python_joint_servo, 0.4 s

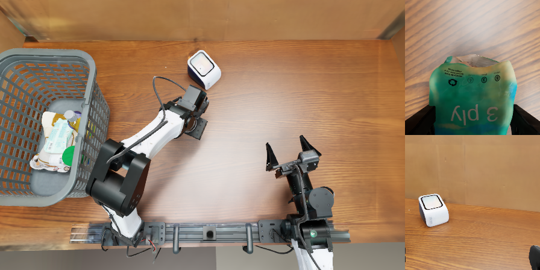R joints 3 0 0 -2 -8 -1, 242 -212 200, 98 20 0, 20 -98 1, 98. L joints -28 108 70 -36 0 -3, 354 57 52, 25 -13 -96, -43 -90 1, 53. Camera 29 34 896, 33 -1 -95, -2 -100 0
right.servo_j([0.050, 0.000, 0.008, -0.033, -0.147, -0.013])
right.gripper.move(0.098)
left.servo_j([-0.481, 1.888, 1.229, -0.633, -0.004, -0.054])
left.gripper.move(0.053)

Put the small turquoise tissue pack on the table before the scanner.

left.servo_j([-0.482, 1.932, 1.168, -0.571, -0.018, -0.061])
left.gripper.move(0.049)
